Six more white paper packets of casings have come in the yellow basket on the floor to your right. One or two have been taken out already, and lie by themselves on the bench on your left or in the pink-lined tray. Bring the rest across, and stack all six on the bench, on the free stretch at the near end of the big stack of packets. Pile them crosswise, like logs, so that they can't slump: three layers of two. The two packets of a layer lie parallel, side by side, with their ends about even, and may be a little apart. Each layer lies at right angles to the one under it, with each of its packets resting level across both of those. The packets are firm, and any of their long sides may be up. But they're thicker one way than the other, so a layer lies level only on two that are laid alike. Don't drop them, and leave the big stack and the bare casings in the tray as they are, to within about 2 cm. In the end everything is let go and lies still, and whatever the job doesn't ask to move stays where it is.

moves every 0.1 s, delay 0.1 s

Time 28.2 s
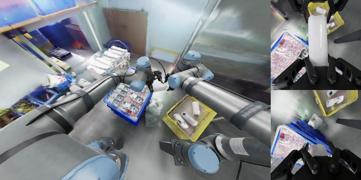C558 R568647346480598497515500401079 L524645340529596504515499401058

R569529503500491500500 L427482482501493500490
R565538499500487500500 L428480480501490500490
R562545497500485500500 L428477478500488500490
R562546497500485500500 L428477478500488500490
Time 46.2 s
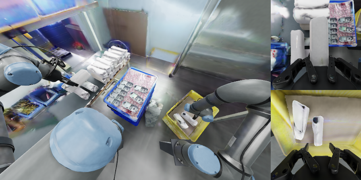C558 R673748302513598484577500564079 L380613335514596526588499453056

L494498503
L498498501
L499498501
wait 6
R498507502 L500507500
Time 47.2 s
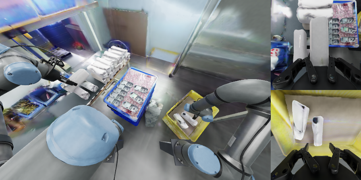C558 R673748303514598484576500564079 L379613336513596526589500454056

R496514503 L500514500
R492529508500499500500 L500528499
R490539511 L500536499
R489549512500498500500 L500539499
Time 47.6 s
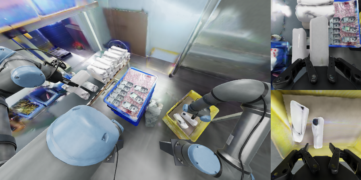C558 R670757305514598484576500565079 L378620336513596526589501454056

R491550510 L500536499
R494549506 L500527499
R497547503 L500522499
R499540500 L500516500
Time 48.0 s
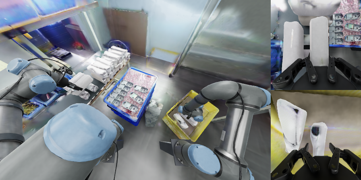C558 R668774308514598484575500566079 L378630336513596526589501454056

R499533500 L500515500
R499524500 L500510499499500499514
R499520499 L501505499499500499511
R500511500500500501460 L501502499499500499511
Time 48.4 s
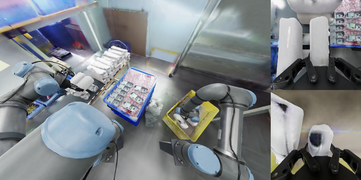C558 R668785308514598484575500566079 L378634336513596526589500454060

R500505499500500501460 L500501500500500500507
R500500500500500501460
R500500500500500500460
R500500499500500500460
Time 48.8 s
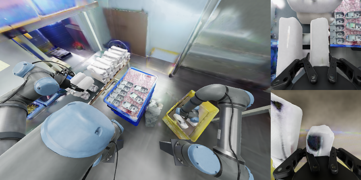C558 R668786308514598484575500566059 L378633336513596526589500454067

R499500499500500500460
R499500499500500500460
hold
hold
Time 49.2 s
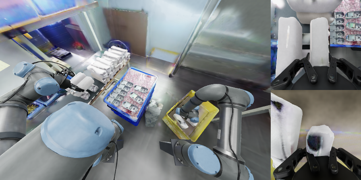C558 R668786308514598484575500566058 L378634336513596526589500454067

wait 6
R500492500 L499493498
R500484500 L498485496
R500465501 L495467492
R501452503 L493456489
R500434503 L499442483
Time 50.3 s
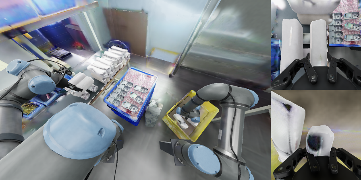C558 R668776307513598484575501566058 L377625333514596525589500454067

R500426503 L507437479500501501500
R494421505 L533452476501506501500
R488422507 L553472475501511500500
R477425510501508500490 L570492477501514500500
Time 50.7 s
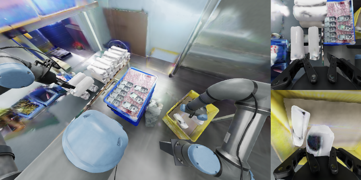C558 R666750308514598484575501566058 L387609325515596525586500448067

R471427512501515500490 L572496480500513500500
R460434515501526500490 L574501484500512500500
R455438516501530500490 L574502486500512500500
R447445518500534500490 L575504491500513500517
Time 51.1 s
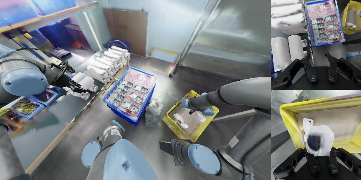C558 R652726312509598481590500544058 L413608319519596522576500435067

R444448520500533500490 L575505494500513500517
R440451521500532500490 L575507499500513500517
R440451522501532499490 L575508503500512500500
R441451521501531499490 L574509508500512500500
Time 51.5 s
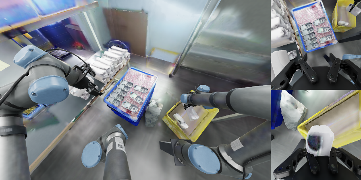C558 R632708318501598479600500505058 L440611317522596519565500424084

R440451522501532500490 L574510511500512500500
R441451521501532500490 L572512515500513500500
R440451522501532500490 L572513518500513500500
R440451521501532500490 L571513520500512500500
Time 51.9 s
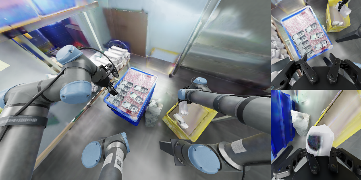C558 R613694324494598480595500470058 L463614321525596515554499416084

R440451521501532500490 L571512521501512500500
R440451521500532500490 L571512521501512500500
R440451521500532500490 L572513521501512500500
R440451521501532500490 L572512521500512500500
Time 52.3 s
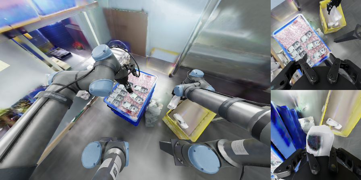C558 R591677331487598484576499435058 L488619329527596511540500408084

R440451520501532500490 L572513521500512500500
R440451521501531500490 L570512521500512500500
R440451521501531501490 L570512520501511500500
R447456518501528500490 L562510518500510500500
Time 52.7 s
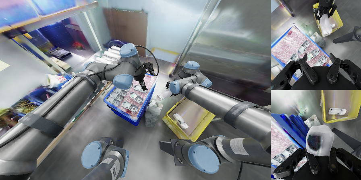C558 R567658339481598491540500408058 L517625337528596507524500403084

R454462515500525500490 L554509516500509500500
R468473511500517500490 L536506511500506500500
R478480509501512501490 L526504507501505500500
R490489504501505500490 L512500504
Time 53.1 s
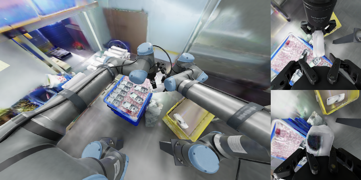C558 R555648343480598496518499402058 L531628341528596504516499401084

R496494503 L506499503
R500497501 L501498501
R500498501
R500497501
